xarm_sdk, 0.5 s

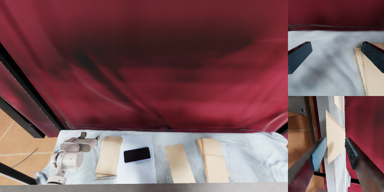R 141 -385 27, 95 17 -25, 27 -7 96, 34. L 495 344 72, 70 -4 -71, -5 -100 0, 94. Base. Camera 57 -2 865, 71 0 -70, -1 -100 -1
right.set_servo_cartesian([141.5, -385.5, 26.8, 104.7, -6.5, 98.3])
right.set_gripper_position(309)
left.set_servo_cartesian([494.7, 343.5, 71.9, 179.9, -44.9, -2.8])
left.set_gripper_position(850)
base.move(0.0, 0.0, 0.0)

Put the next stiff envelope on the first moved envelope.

right.set_servo_cartesian([138.7, -385.7, 20.3, 104.0, -5.3, 98.9])
right.set_gripper_position(317)
left.set_servo_cartesian([494.7, 343.4, 71.9, 179.9, -44.9, -2.8])
